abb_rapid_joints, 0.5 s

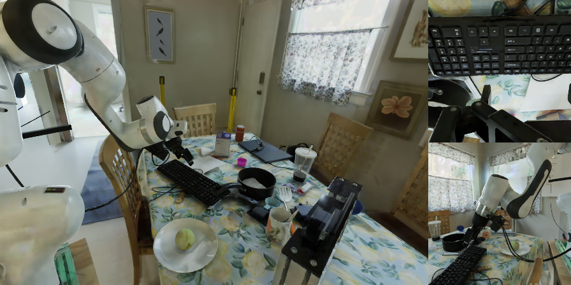R joints 73 19 -45 -131 -19 169 48, 567 286 164, 49 -3 -87, -5 100 -6, 88. Camera 97 -418 635, 61 68 -40, 76 -65 6
MoveAbsJ [73.1,19.0,-45.2,-130.7,-19.2,168.6,47.5], vmax, fine, tool0;
g_MoveTo 87.8;

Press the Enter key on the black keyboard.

MoveAbsJ [72.8,19.6,-44.9,-130.4,-19.0,168.8,47.3], vmax, fine, tool0;
g_MoveTo 87.4;
